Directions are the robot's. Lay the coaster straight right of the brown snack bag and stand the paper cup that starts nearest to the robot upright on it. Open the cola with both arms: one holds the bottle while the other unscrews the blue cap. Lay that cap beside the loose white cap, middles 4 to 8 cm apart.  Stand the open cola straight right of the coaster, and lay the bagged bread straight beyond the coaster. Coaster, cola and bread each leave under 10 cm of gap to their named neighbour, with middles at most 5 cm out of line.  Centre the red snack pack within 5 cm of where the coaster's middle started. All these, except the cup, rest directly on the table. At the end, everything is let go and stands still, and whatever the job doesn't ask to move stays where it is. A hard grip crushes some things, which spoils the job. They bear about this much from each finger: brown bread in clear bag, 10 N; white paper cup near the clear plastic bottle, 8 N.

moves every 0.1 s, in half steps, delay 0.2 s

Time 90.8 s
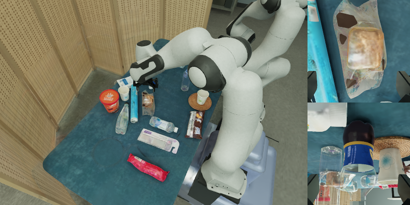C551 R607723500434558452560501420085e643586465 L489717447500600499600500490085e551595367

L503496497
L503496497
L503496497
L503496497
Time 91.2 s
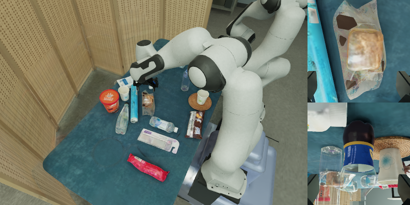C551 R607723500434558452560501420085e643586465 L489717448500600500600500491085e551595367

L502496496
L502496496
L507526499500506500491
L514556502500512500491
L520586504500516500492
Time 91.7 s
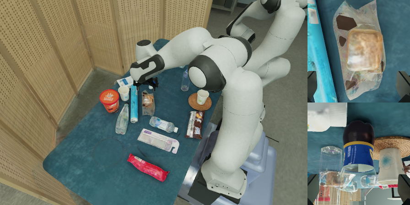C551 R607723500434558452560501420085e643586465 L489717448500600500600500490085e550596367

L517580505500512500500
L510586507499508502500
L503582508
L499578506
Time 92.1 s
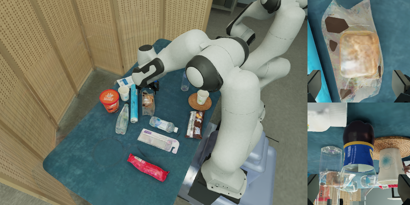C551 R607723500434558452560501420085e643586465 L491726448501600501599499485076e549597369

L498562506497504503500
L497556503497504503500
L494548504496504505500
L494544504496504505500
